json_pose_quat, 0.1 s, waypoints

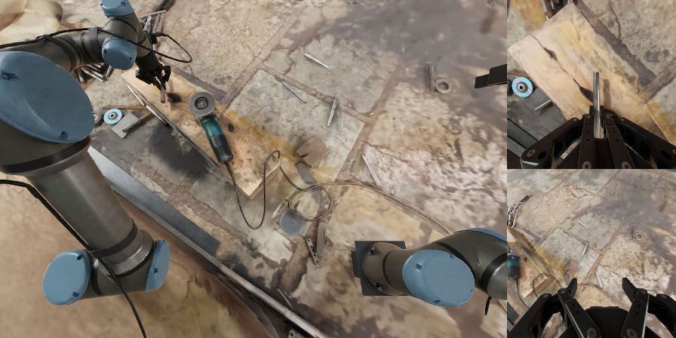R 369 -480 540, 47 1 -88, 3 -100 0, 88. L 680 375 168, 0 0 -100, 19 -98 0, 15. Camera 76 -5 873, 33 0 -94, 0 -100 0
{"right": {"position": [0.369, -0.480, 0.540], "rotation": [0.002, -0.970, -0.015, -0.242], "gripper": 0.088}, "left": {"position": [0.680, 0.375, 0.168], "rotation": [0.000, -0.995, -0.095, -0.001], "gripper": 0.015}}

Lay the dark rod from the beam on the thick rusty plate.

{"left": {"position": [0.706, 0.351, 0.218], "gripper": 0.000}}
